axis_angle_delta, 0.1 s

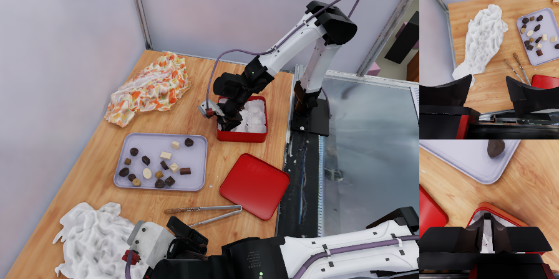R 281 -136 35, 41 35 -84, 65 -76 0, 16. L 301 367 232, 75 -12 -64, -16 -99 0, 86. Camera 192 428 817, 14 -54 -83, -97 -24 -1

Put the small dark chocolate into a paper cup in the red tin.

right position: -0.3 -0.1 -0.2; rotation: -0.32 0.84 0.43 1.2; gripper: 3.1
left position: 0.0 0.0 0.0
